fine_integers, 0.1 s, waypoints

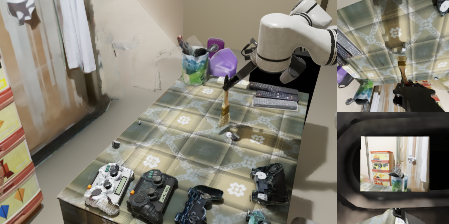R 433 -318 145, 92 27 -27, 28 -96 0, 66. L 392 70 179, 59 -16 -79, 22 97 -4, 19. Camera 146 961 634, 39 -76 -52, -89 -46 0
43265,-31825,14531,-23596,-3373,-17817,6560,39155,7023,17930,2645,24757,-1409,1885

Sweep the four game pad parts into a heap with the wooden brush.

43265,-31825,14531,-23596,-3373,-17817,6560,43136,8891,20525,2648,24719,-1473,0
